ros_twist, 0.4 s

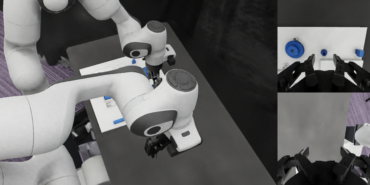R 326 -255 307, -3 -2 -100, -100 -2 3, 85. L 495 176 63, 1 0 -100, -5 -100 0, 50. Camera 86 -585 1140, 24 54 -80, 91 -41 0

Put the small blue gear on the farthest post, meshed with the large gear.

right_twist: {linear: {x: 0.000, y: 0.000, z: 0.000}, angular: {x: 0.00, y: 0.00, z: 0.00}}
right_gripper: {position: 0.085}
left_twist: {linear: {x: 0.000, y: 0.000, z: -0.007}, angular: {x: 0.01, y: 0.00, z: 0.00}}
left_gripper: {position: 0.035}
